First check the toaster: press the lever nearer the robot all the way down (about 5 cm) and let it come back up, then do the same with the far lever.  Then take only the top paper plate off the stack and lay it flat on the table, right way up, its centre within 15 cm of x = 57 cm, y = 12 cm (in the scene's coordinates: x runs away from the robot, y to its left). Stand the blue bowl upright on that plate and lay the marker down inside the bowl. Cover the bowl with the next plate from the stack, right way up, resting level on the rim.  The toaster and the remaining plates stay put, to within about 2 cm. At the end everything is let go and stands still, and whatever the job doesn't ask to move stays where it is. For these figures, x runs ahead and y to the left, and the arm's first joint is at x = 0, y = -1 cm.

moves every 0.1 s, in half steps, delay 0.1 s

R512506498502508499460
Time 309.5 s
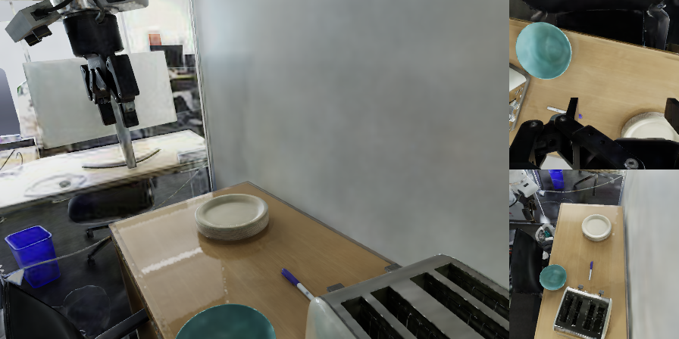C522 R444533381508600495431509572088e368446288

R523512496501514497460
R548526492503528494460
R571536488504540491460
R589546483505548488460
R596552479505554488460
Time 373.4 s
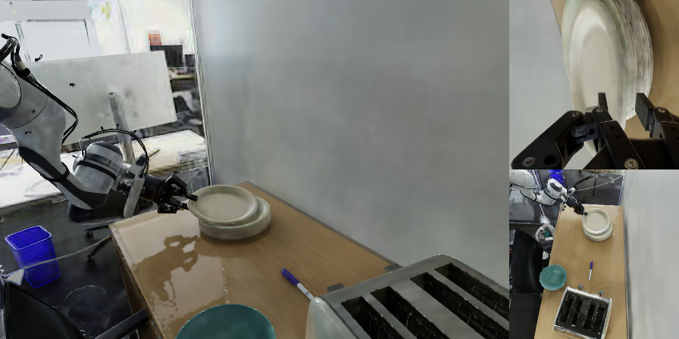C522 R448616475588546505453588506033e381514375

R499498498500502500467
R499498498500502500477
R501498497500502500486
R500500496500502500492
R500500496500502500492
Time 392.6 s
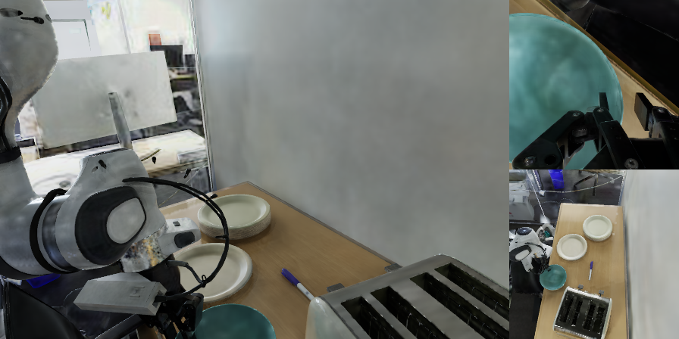C522 R463622353519598492408521533034e411461330

R499496498
R497496499
R497496499
R497496499
R497496499
R497496499
R497496499
R497496499
R497496499
R496496497
R496498497
R496498497
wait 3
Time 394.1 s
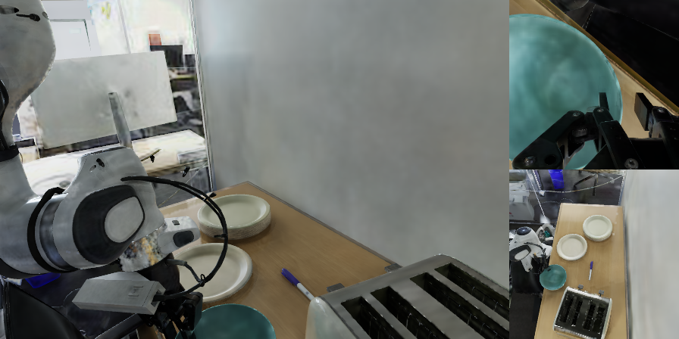C522 R463621353519598492408520533034e411461330

hold
R502502499500500500465
R501502497500500500465
R501502497500500500468
R502502499500500500478
R502500499500500500488
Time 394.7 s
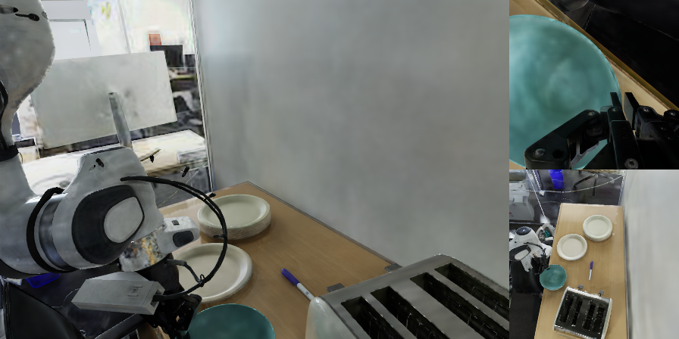C522 R462621353519598492408520533008e411460330

hold
hold
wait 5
R500478500
R500454500
R495432521
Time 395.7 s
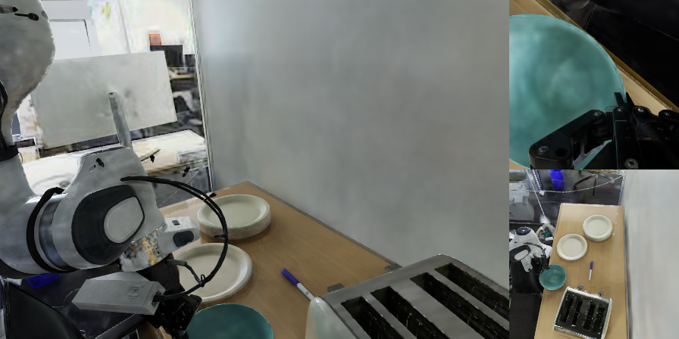C522 R463621353519598493408520533003e410460329

R487416539
R477430565
R467452580
R461478590
R470494567
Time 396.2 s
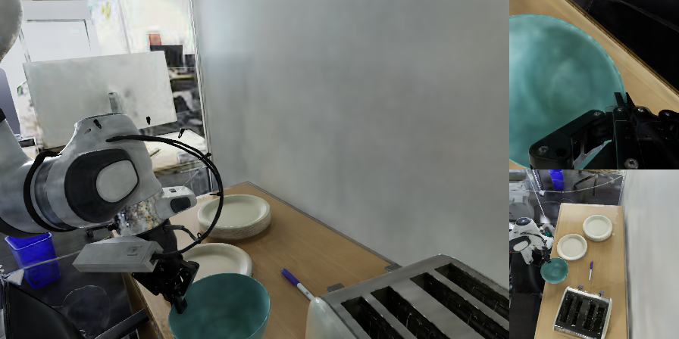C522 R461610362520598494407521532003e405454321

R476502573
R480506580496506500496
R477508595496506500496
R480512580496508500496
R478516585496508502496
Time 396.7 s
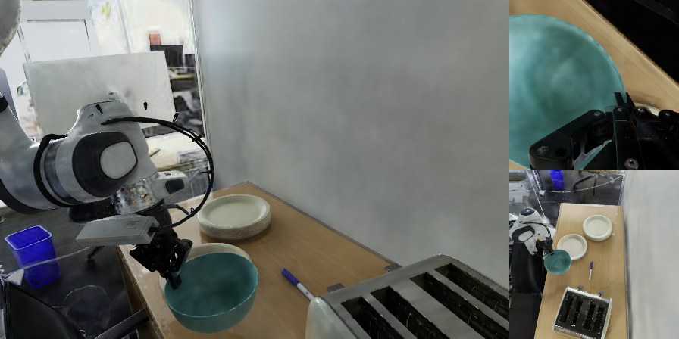C522 R456608377520598494407521530003e402455324

R478518588496508502496
R476518598496508502496
R479518582496508502496
R475518587496508502496
R474518590496508502496
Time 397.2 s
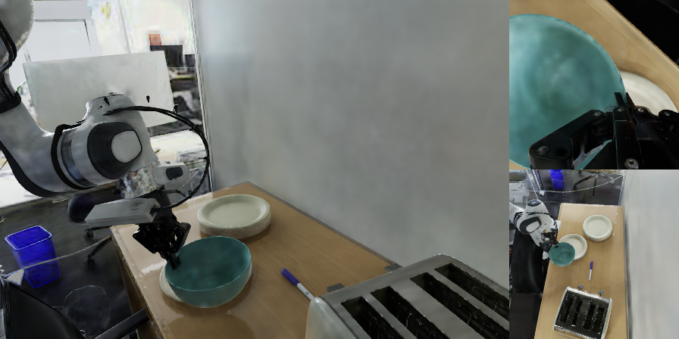C522 R453608389520598494407521530003e402457329

R471518601498508501496
R475518582498508501496
R472520586496508502496
R470520590496508502496
R470520594496508502496
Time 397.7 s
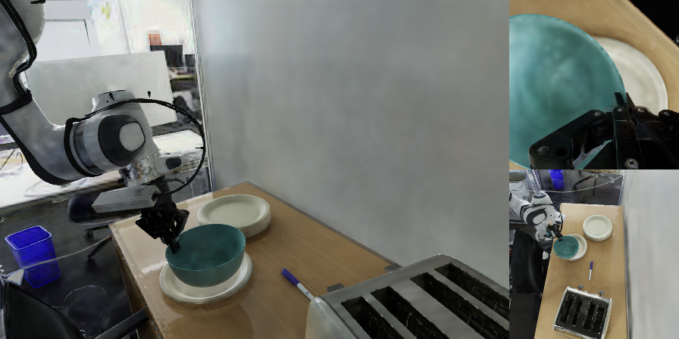C522 R450607404520598494407521530003e401460335

R470532590496508502496
R470544578496508502496
R476546556496508502496
R481554536497508504496
R483554523497508504496
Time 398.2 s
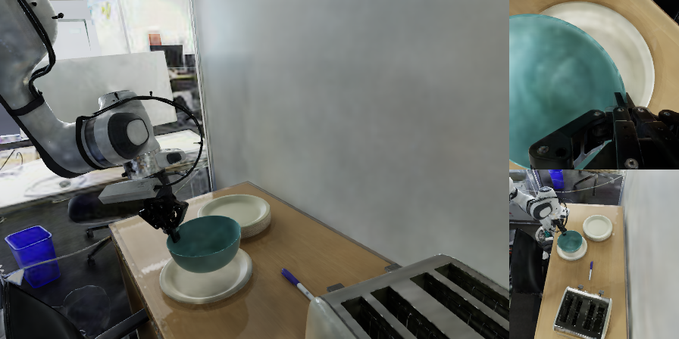C522 R448610415521598494407522530003e402464342

R485552518497508504496
R485544518499508503496
R486540519499508503496
R486538519501506502496
R486538519501506502496
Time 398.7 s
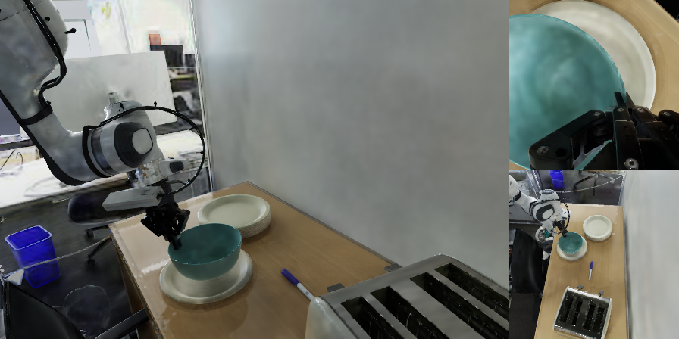C522 R448615414520598492407522530003e403468345

R486540519501506502496
R486542519503506501496
R486538519503506501496
R486532519503506501496
R487526518503506501496
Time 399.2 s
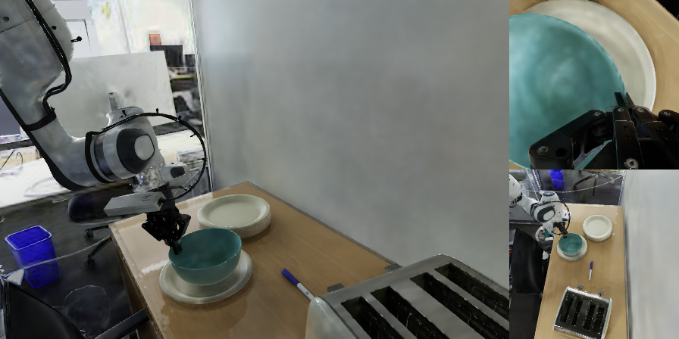C522 R447618415519598492407521530003e404469346

R487522518502506499496
R487520518502506499496
R489520517
R490520515
R492516511
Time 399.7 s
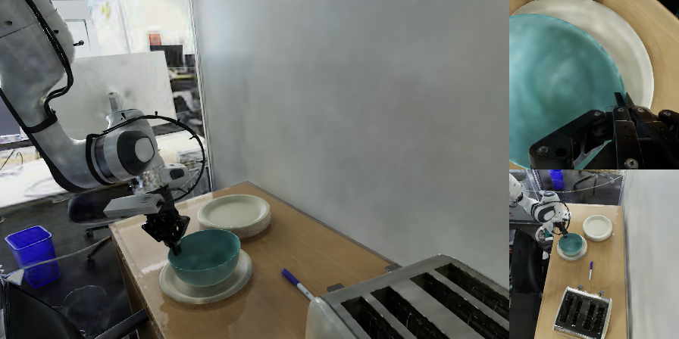C522 R446620416520598492408521532003e404470348

R498508505
R501502502
hold
hold
hold
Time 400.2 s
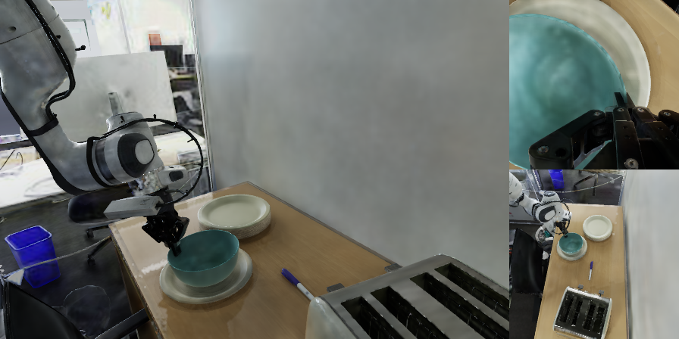C522 R446621417520598492408521533003e403472349

hold
R498502496
R498502496
R498502496
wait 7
R498500496501498502531
R498500496501500502531
R499500498501500502530
R501494502500500500521
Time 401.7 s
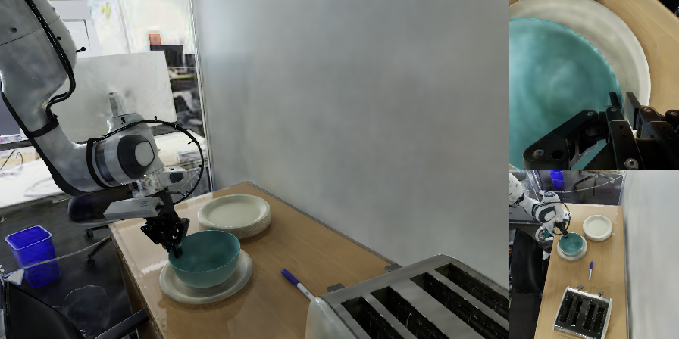C522 R445622416519598491408521533023e403472349

R498464508502500499512
R491440509
R494406510501496502500
R497378504499492503500
R528394485497482504500
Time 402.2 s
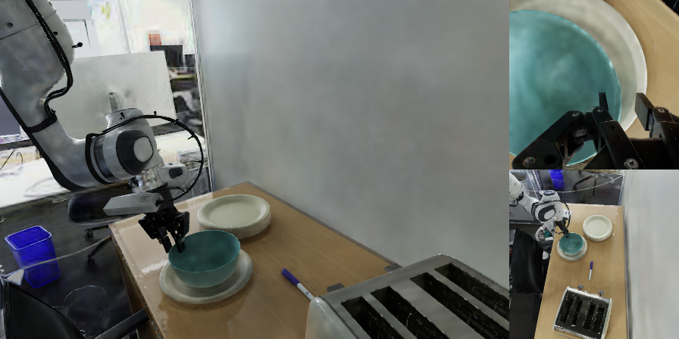C522 R445617419519598494407520532035e403470348

R557420471496474505500
R574454459495470507500
R583476456494466510500
R585486460494464510500
R580486472496464509500
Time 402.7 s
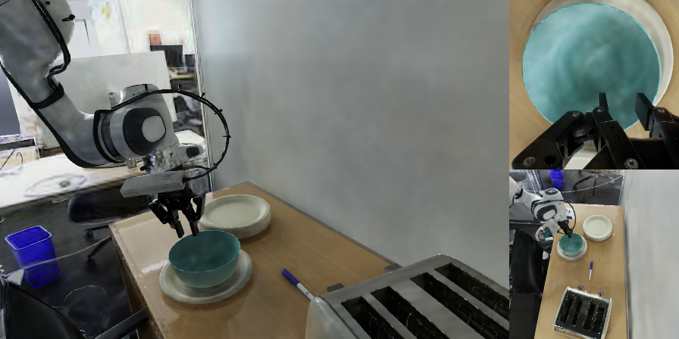C522 R459607414515599496402516513035e408465339

R583486481496464509500
R585488488496464509500
R584492490496464509500
R588498490497466511500
R590500489497466511500
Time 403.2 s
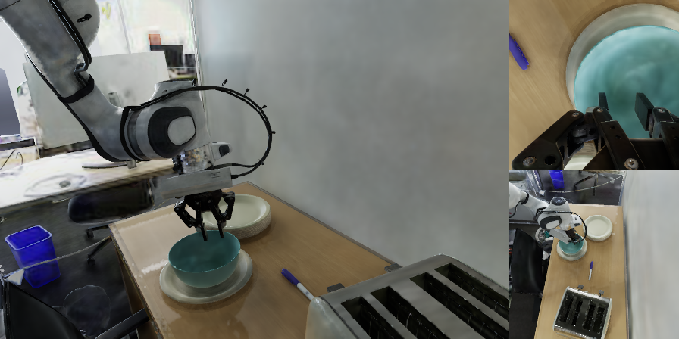C522 R473605409512599499401512493035e416466334

R593502490495466512500
R571502495496474509500
R570506498496476509500
R571508497496476509500
R582510496496474509500
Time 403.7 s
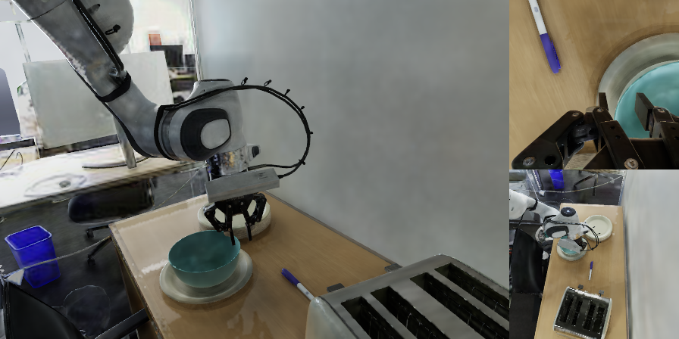C522 R490606405507600500404507472035e425471331

R571508497498480508500
R575512495498482508500
R571514495498482508500
R567512497497482506500
R562510500497484506500
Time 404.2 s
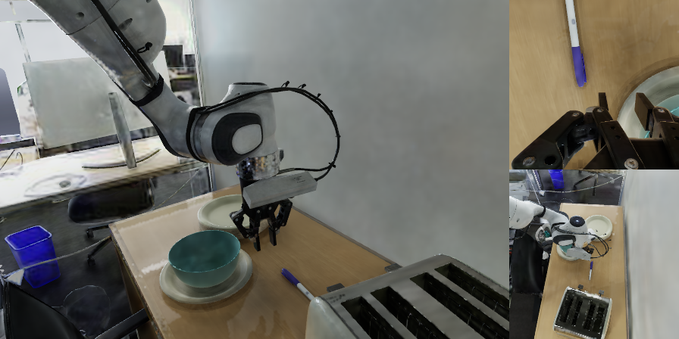C522 R502608402504600501408504461035e432477330

R549508502497488506500
R539506504497490506500
R532504505497492506500
R528502505497494506500
R525500504497494504500
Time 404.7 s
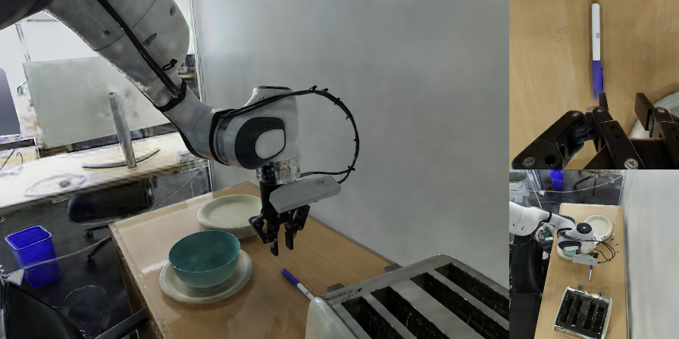C522 R511610400502600500411502454035e437482329

R523500504497496504500
R520500503497496504500
R519500501497496504500
R515498503497496504500
R511496503497498504500
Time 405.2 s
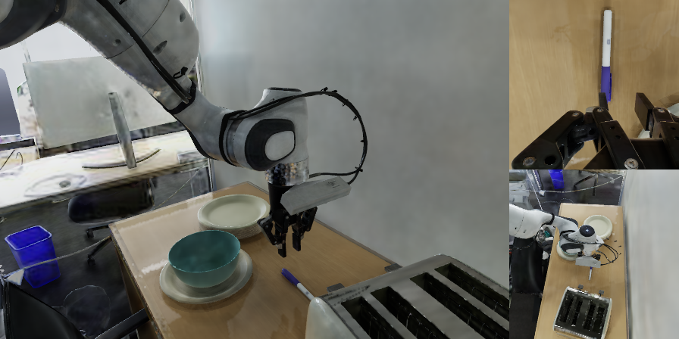C522 R515611400502600501413502451035e439485329

R505496504
R502494504
R500494504
R499494503
R502496504
